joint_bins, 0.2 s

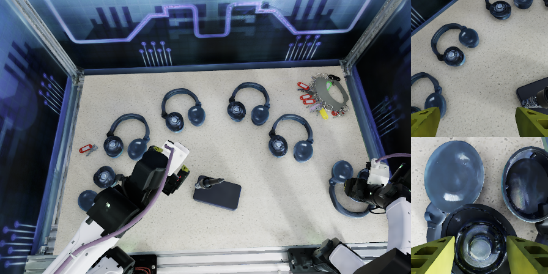R joints -42 70 39 -40 -11 -22, 205 -450 64, 36 -7 -93, -29 -96 -5, 44. L joints -38 62 60 -42 -12 8, 270 138 235, 68 -27 -69, -56 -79 -25, 68. Camera 38 42 917, 40 0 -92, -4 -100 -1

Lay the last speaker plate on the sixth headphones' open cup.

122 143 134 139 129 128 54 128 128 128 128 128 128 188
